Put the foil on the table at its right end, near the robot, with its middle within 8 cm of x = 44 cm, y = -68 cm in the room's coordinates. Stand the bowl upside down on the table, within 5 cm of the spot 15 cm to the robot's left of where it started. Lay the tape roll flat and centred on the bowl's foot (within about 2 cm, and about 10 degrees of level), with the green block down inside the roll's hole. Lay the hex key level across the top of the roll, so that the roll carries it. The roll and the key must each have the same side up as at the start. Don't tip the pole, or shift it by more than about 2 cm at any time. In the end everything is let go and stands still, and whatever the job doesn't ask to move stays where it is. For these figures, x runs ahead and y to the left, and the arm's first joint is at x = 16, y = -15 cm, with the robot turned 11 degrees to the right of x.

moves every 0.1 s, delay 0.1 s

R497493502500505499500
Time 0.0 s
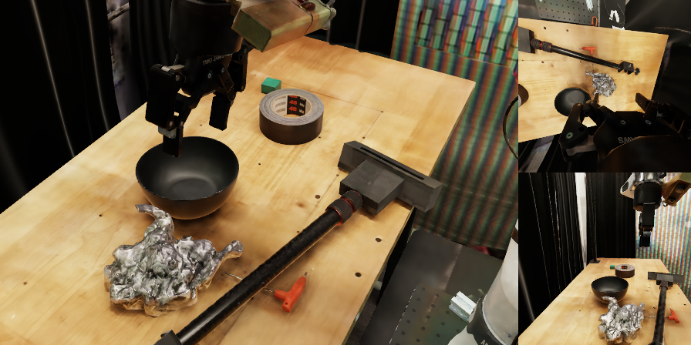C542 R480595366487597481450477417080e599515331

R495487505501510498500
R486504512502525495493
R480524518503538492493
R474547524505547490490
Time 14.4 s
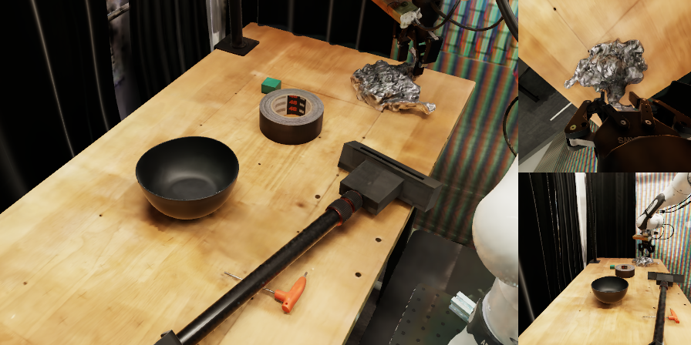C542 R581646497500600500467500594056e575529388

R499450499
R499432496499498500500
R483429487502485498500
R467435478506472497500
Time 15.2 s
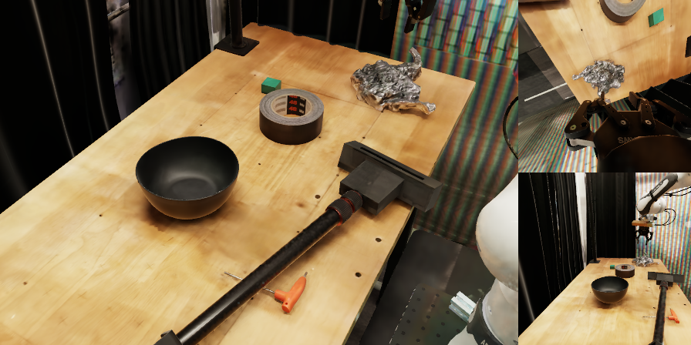C542 R563619491500599514429490570056e578519368

R444500457513448496500
R445498458514448496500
R445497459515447498495
R444496459515447499495
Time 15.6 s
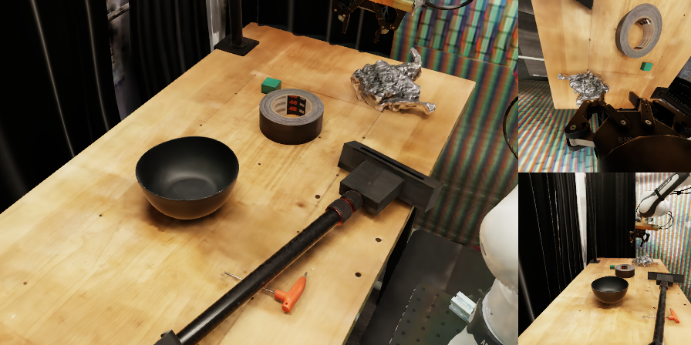C542 R544619479492596526404486522055e580515356

R442496460514448502495
R441495461513448504500
R442495463512449507500
R461495475509463506500
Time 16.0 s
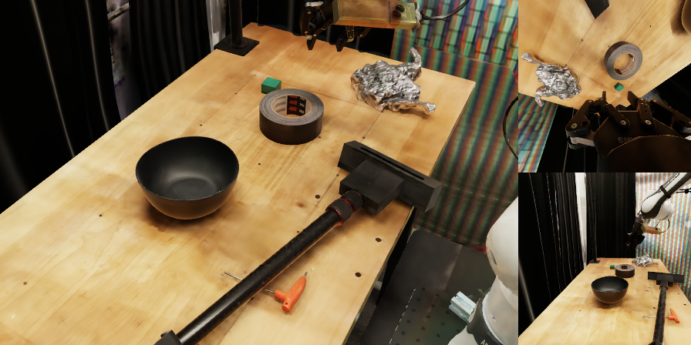C542 R525619467474592530407483469050e583514349

R462495478509464507500
R474495487507474505500
R465495484507470508500
R472495488506477507500
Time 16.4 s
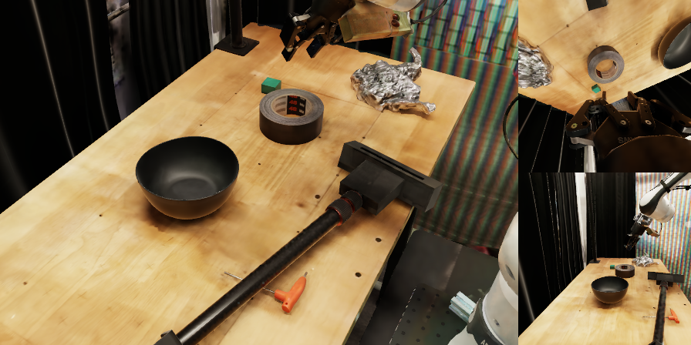C542 R515619461459588526422481441050e585514348

R461495481506469510500
R451494475505461513500
R441492470505454517500
R436489473505451521500
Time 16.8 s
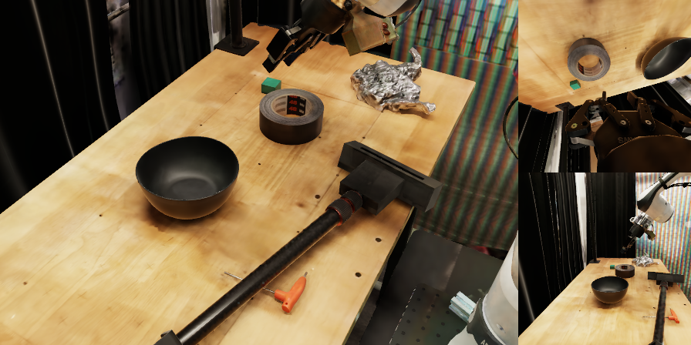C542 R503619450443581511449476417050e584514350

R434490477505451522500
R433493481505451522500
R432496483506451522500
R430501483506451522495
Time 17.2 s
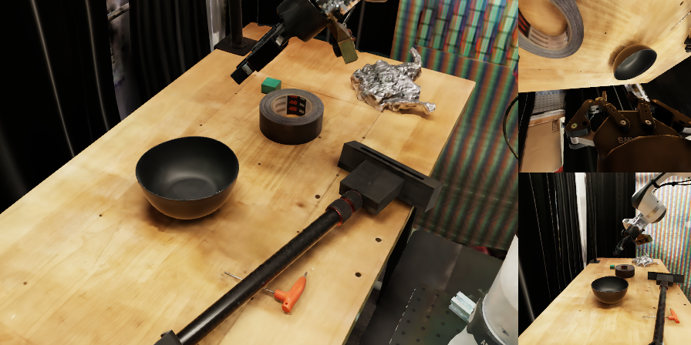C542 R485616438427565479501471404050e576516357

R429507483506451522495
R435520486505458519500
R441531489504464517500
R457536495503476512500
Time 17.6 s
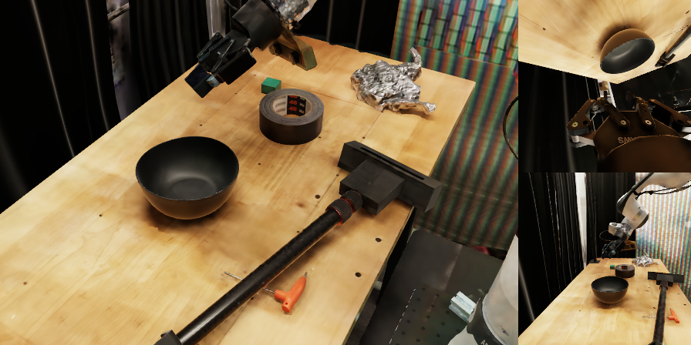C542 R468619428432553450546479414045e559523368

R471535501502486508500
R483521507502492506500
R489506509501495506500
R492495509501497506500
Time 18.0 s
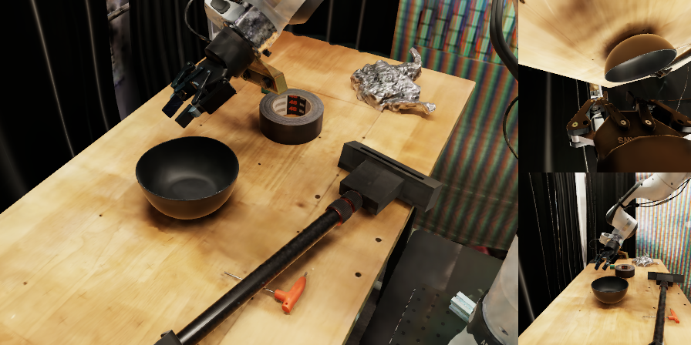C542 R462629427436552444556481419045e549529374

R492492509501498505500
R492493507501498505500
R492494505500498505500
R494497505500498504500
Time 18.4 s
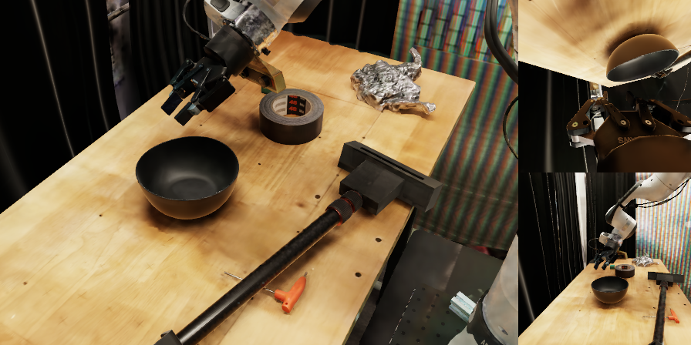C542 R461627428435551444557483419045e549530375

R496500504
R497503503
R498502501
hold
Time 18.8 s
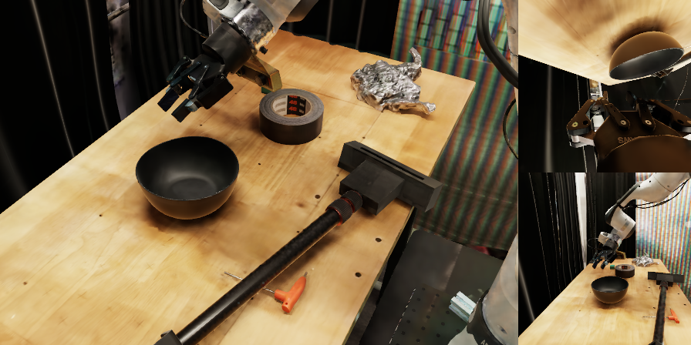C542 R460628429434549443558485420045e548531376

hold
hold
hold
hold
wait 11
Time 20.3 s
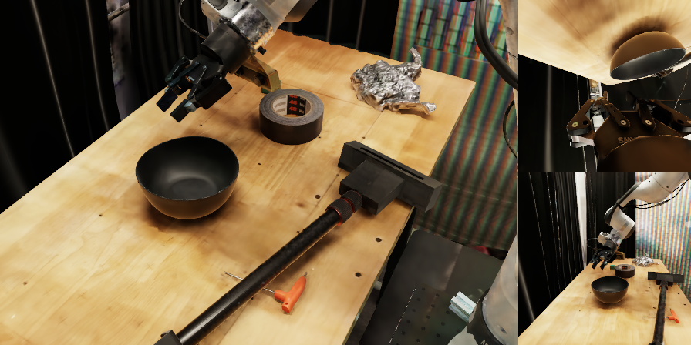C542 R460627429434549443558485420045e548531376

R502501499
R502501499
hold
hold
hold
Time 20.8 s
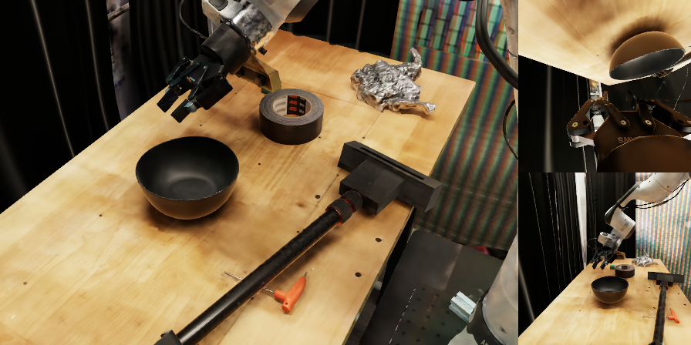C542 R460627429434549443558484420045e548531376

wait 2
R496511498
R493522496
R489534494
R484544494
R483545495
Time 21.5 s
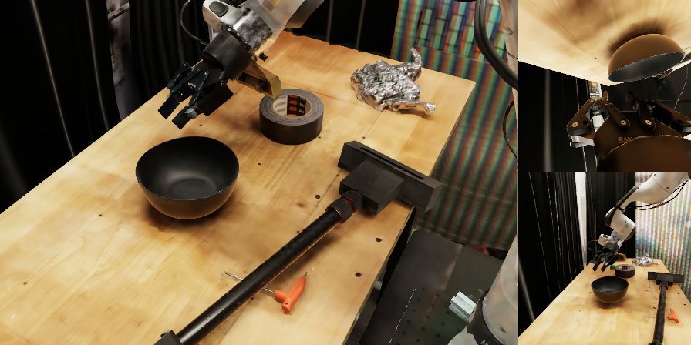C542 R460632427435549442558483420045e546533377

R484541497
R487529500
R489518503
R490510505503500501500
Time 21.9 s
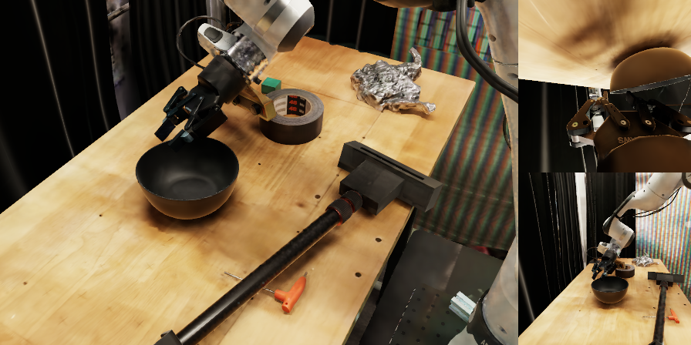C542 R458641425435548441558482421045e543536379

R491507506503500501500
R492506504502499501460
R494506503502499500460
R497505502501500500460
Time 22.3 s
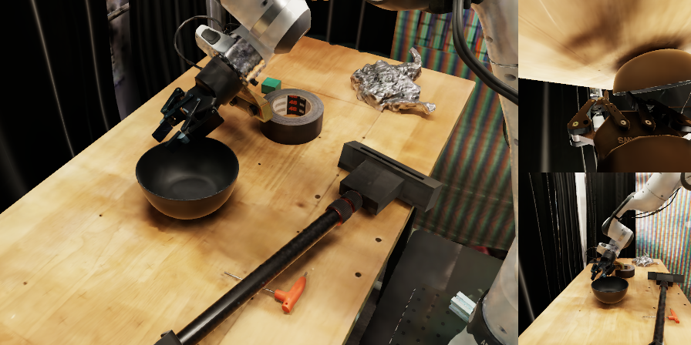C542 R456642426435549443558484420034e542537379

R499503501500500500467
R500501500500500500475
R501499500500500500484
R501498499500500500492
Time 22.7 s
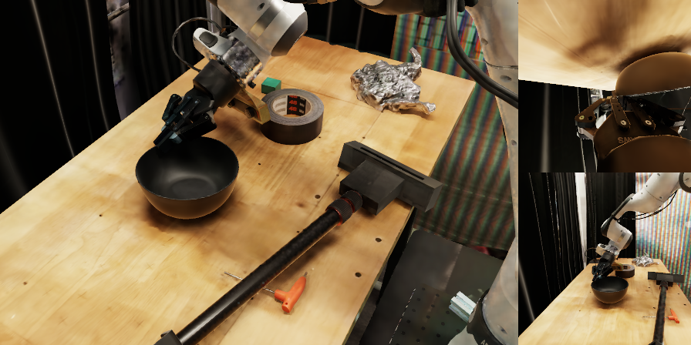C542 R456643426435549443558484420007e541537380

R501499499500500500494
R501499499500500500494
R501499499500500500494
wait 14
R501487499499500499494
R502474498
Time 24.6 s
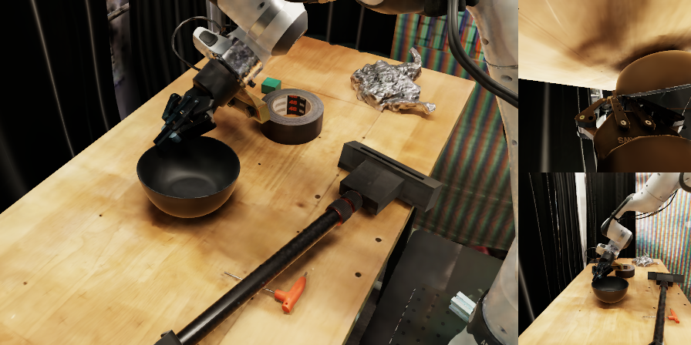C542 R456642426434549443558485420006e542537379

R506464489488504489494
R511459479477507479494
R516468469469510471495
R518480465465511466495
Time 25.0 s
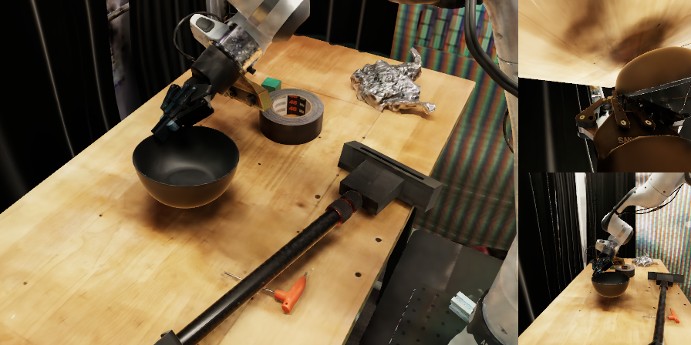C542 R457632422437548439550465421001e545533377

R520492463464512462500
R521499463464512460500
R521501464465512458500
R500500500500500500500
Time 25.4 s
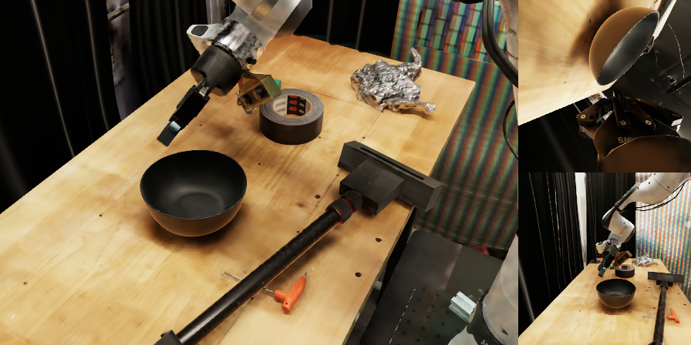C542 R461631411447546429520425437000e546531375

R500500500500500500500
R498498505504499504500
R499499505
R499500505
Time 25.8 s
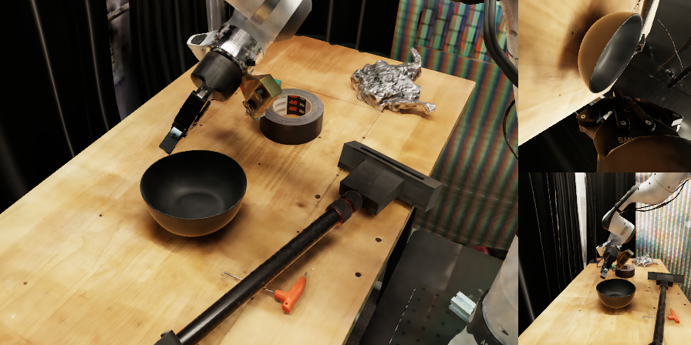C542 R461631410447546428520425437000e546531374

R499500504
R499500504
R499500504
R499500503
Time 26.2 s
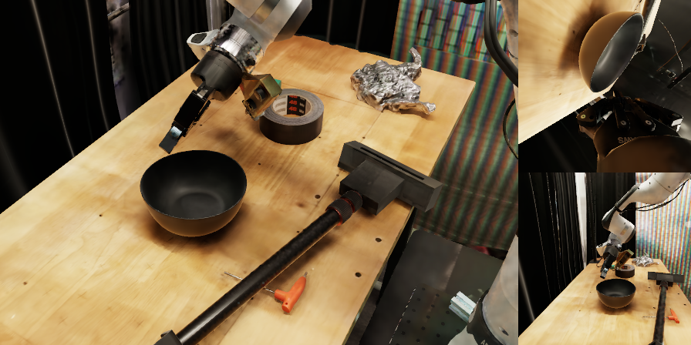C542 R461631410447546429520425437000e546531374

R500500503
R500499502
R499499502
hold
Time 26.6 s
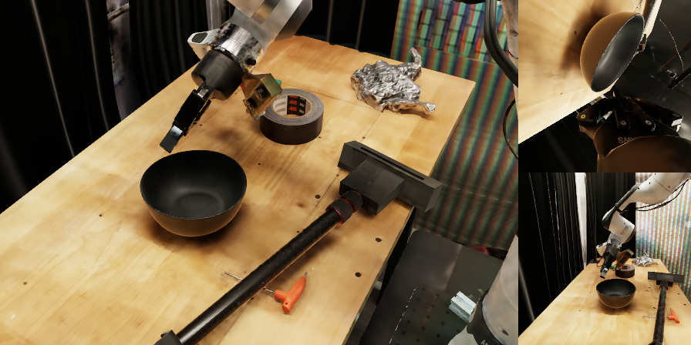C542 R461631411447546429520425436000e546531374

hold
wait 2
R499499502503496505514
R498499504507493509506
R497497507513487517515
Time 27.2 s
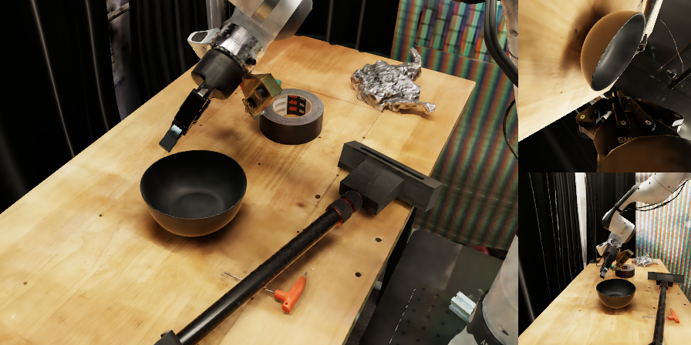C542 R461631411446546429524428435011e546531374

R497497510517482523508
R497497512521478526521
R497499512522475528513
R498501511521475526521
